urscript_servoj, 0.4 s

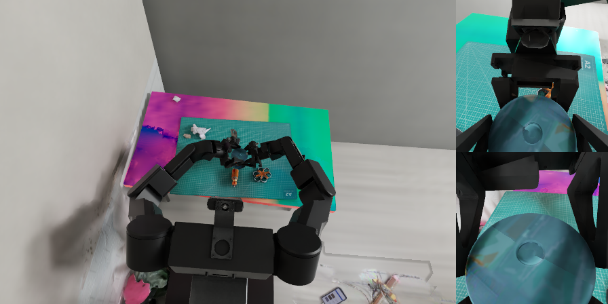R joints -53 23 54 -52 -21 78 -9, 470 -47 104, -16 91 -38, 98 17 -1, 45. L joints 41 -19 -46 81 49 -36 -40, 470 -44 149, 20 -86 -47, -97 -23 1, 74. Camera -159 -8 1228, 51 1 -86, 7 -100 2
servoj([-0.9192, 0.3962, 0.9361, -0.9095, -0.3588, 1.3566, -0.1651]) # right
rq_move(140) # right
servoj([0.7160, -0.3386, -0.8097, 1.4200, 0.8469, -0.6359, -0.6923]) # left
rq_move(66) # left

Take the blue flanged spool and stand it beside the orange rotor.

servoj([-0.9185, 0.3978, 0.9378, -0.9123, -0.3638, 1.3533, -0.1609]) # right
rq_move(90) # right
servoj([0.7122, -0.3411, -0.8084, 1.4228, 0.8440, -0.6369, -0.6901]) # left
rq_move(93) # left
